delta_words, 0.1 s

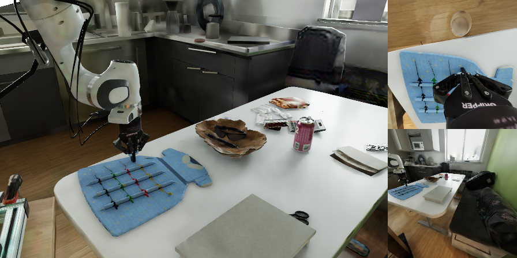R -215 553 900, -1 100 0, 83 1 55, 0. Camera 572, 0 44 90, 100 0 0

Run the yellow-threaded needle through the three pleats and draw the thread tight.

R right 0 tipaway 0 close 1
